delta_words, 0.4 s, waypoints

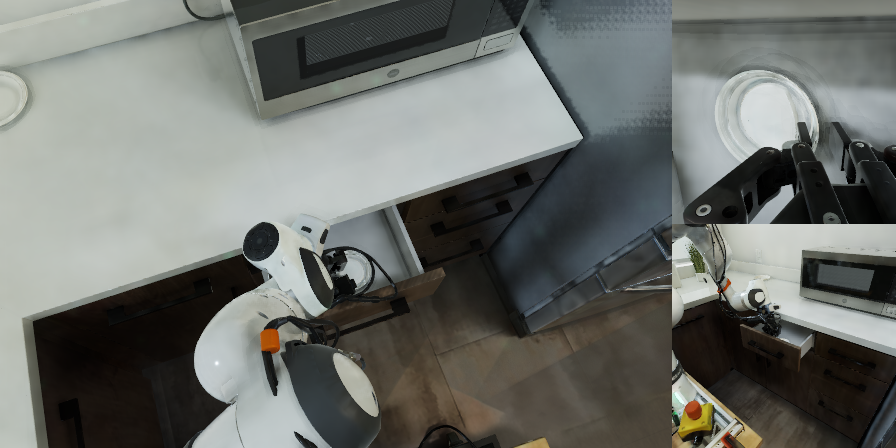R -14 1122 342, 32 94 12, -89 34 -31, 22. Camera 982, 0 92 38, 100 0 0

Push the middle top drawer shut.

R right 5 up 124 near 31 tipnear 12 cw 3 tipleft 6
